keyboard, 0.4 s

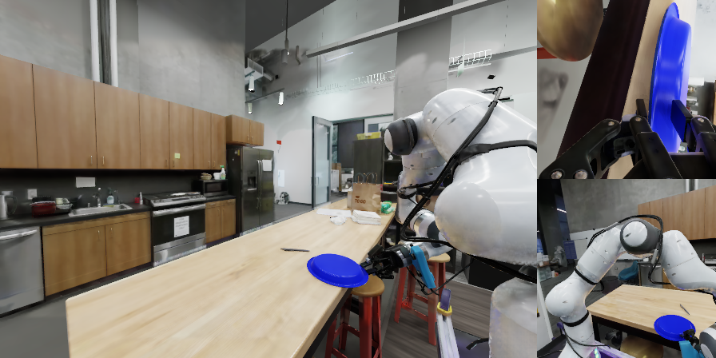R 379 382 677, -93 37 -3, -37 -93 2, 30. Camera 393, 0 6 100, 100 -2 0

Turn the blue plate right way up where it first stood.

> w1
